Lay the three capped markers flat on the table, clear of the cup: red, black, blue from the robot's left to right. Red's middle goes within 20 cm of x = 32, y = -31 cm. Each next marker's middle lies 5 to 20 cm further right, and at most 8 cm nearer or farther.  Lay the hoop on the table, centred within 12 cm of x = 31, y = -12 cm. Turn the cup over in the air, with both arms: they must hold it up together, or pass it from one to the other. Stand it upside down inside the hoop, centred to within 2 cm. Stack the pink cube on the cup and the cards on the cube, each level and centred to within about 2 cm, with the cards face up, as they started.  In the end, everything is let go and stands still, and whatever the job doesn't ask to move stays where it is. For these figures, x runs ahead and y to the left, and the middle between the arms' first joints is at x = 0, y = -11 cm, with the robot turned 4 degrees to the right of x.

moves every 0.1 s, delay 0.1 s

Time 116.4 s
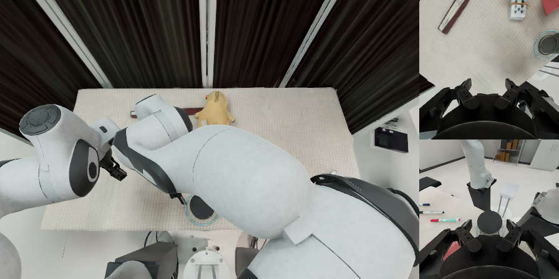C569 R492682271539564434415499448085e528569241 L424676295501600500571499430085e441548198

R510504508498480509500
R511504510498476511500
R511504511499475513500
R511504512499474514500
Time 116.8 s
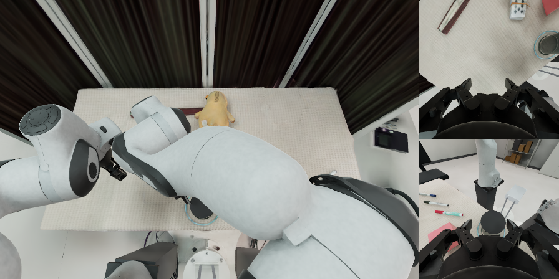C569 R495683273546566440426491433085e528569240 L424676295501600500571499430085e441548198

R512503512499473515500
R513503512499473515500
R514502512499473515500
R514502512499473515500
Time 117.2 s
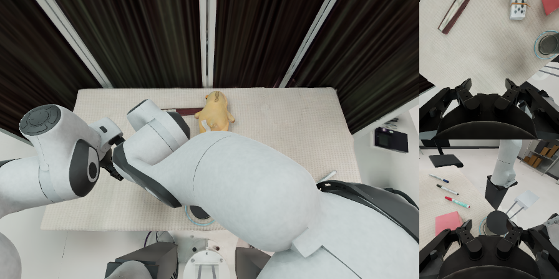C569 R497683277550570450443483420085e530567238 L424676295501600500571499430085e441548198

R514502511498473514500
R514502511498472514500
R513502511498472514500
R513502511499472515500
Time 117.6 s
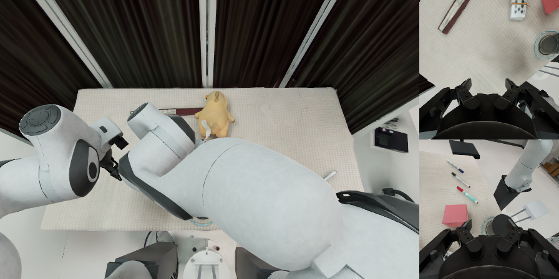C569 R501684281552576462470474408085e533563234 L424676295501600500571499430085e441548198

R513501511499472515500
R513500511499472514500
R513500510499472514500
R513500510499472514500
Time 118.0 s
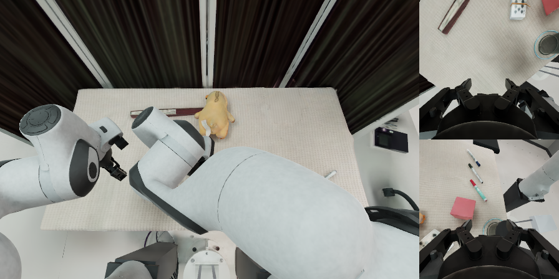C569 R504684284549583473497470405085e537559230 L424676295501600500571499430085e441548198

R513501510499472514500
R513501510499472514500
R513501510499472513500
R512501510499472513500
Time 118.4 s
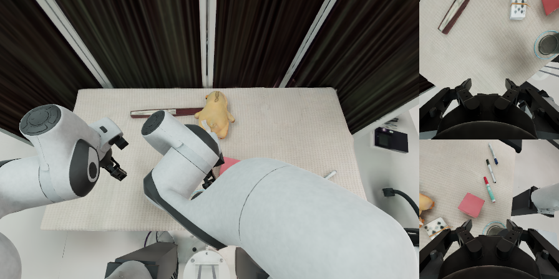C569 R508685287543588482525469408085e541556225 L424676295501600500571499430085e441548198

R512501510499472513500
R511501510499471513500
R512501510499471513500
R512501510499472513500
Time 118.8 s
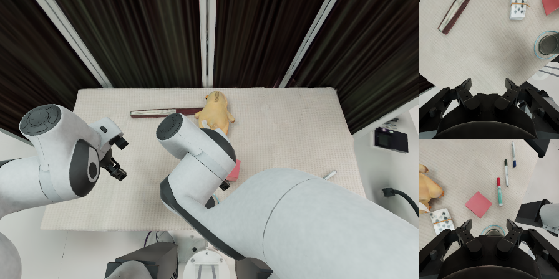C569 R510686290535593490550472418085e545553221 L424676295501600500571499430085e441548198

R512502510499472513500
R512502510499472514500
R511503509499473514500
R510504508499473514500
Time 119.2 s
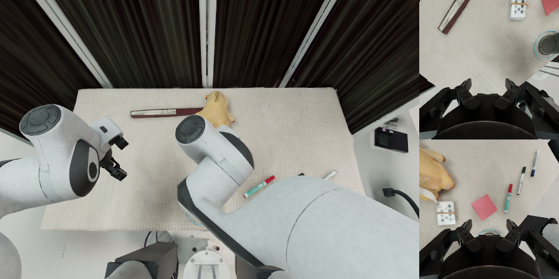C569 R514687294526597497573478435085e548552218 L424676295501600500571499430085e441548198

R508505507499474515500
R507506506498474515500
R507507506498474514500
R506511506499475513500
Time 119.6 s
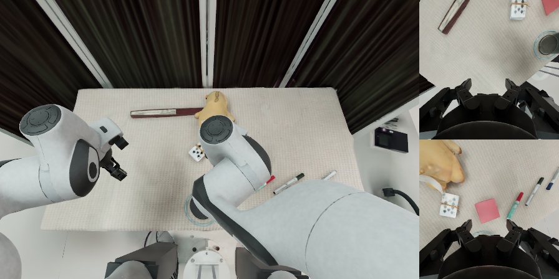C569 R517689296514599499589487456085e550551216 L424676295501600500571499430085e441548198

R504514505500477512500
R502512503500483510500
R500513503500488507500
R499514504500491505500
